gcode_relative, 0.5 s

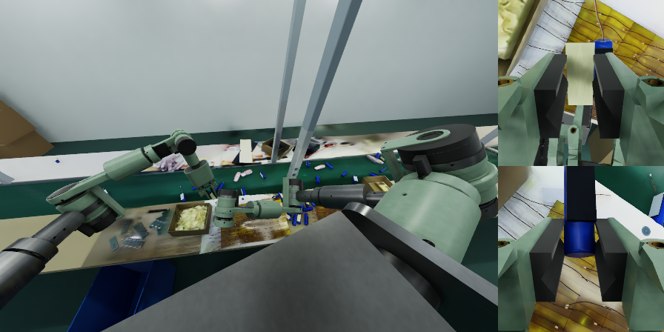R 478 -47 144, 59 -7 -81, 23 -94 25, 18. L 536 -4 212, -12 -11 -99, 22 -97 9, 16. Base. Head -24 45. Camera 101 -23 811, 65 -28 -71, -40 -92 0

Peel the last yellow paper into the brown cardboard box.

T1 G91 G1 X82.1 Y-26.3 Z-50.3 A10.8 B0.5 C-16.3 S0.0
T2 G91 G1 X0.7 Y88.2 Z-41.2 A-13.8 B-15.5 C-18.0 S13.5
M100 (base) 0.0 0.0 0.1
